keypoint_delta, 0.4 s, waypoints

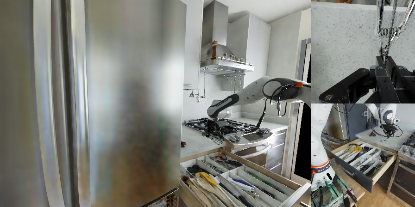R 490 386 1020, -12 98 19, -89 -2 -46, 11. Camera 450, 0 9 100, 100 -2 0

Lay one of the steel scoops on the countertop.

R501508568499500495517501506
